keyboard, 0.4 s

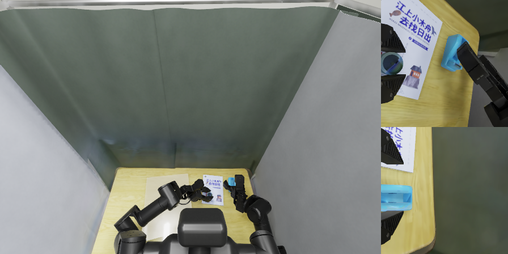R 268 1087 516, -1 66 75, 100 4 -2, 74. L 115 1119 446, 70 68 23, 29 3 -96, 36. Camera 1174, -1 72 69, 100 1 0

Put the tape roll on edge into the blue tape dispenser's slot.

R> a45 r27 s25 i1 q6 j7 x12 L> a19 r25 w4 i9 e8 l6 x12
